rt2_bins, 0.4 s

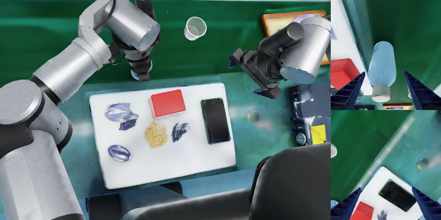R 340 -275 135, 11 -14 -98, -77 -64 0, 103. L 427 6 66, 0 -26 -97, 100 0 0, 83. Camera 168 185 850, 13 -27 -95, -13 -96 26

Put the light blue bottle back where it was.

0 128 128 128 128 128 128 0 126 134 131 131 126 123 0
